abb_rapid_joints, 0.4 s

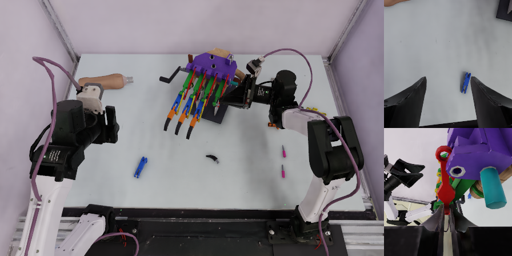R joints 10 106 59 45 -67 68, 373 -65 216, 21 98 -2, 32 -9 -94, 6. L joints -5 47 62 -49 0 0, 241 284 268, 83 -9 -55, -10 -99 1, 62. Camera -174 18 958, 51 2 -86, 2 -100 -1
T_ROB_R: MoveAbsJ [10.4,106.1,58.7,44.8,-67.1,68.4], vmax, fine, tool0;
T_ROB_R: g_MoveTo 6.1;
T_ROB_L: MoveAbsJ [-5.1,46.8,61.7,-48.7,0.3,0.1], vmax, fine, tool0;
T_ROB_L: g_MoveTo 61.8;

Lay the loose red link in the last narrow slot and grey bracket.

T_ROB_R: MoveAbsJ [10.4,106.0,58.3,44.1,-67.1,68.9], vmax, fine, tool0;
T_ROB_R: g_MoveTo 0.0;
T_ROB_L: g_MoveTo 62.6;
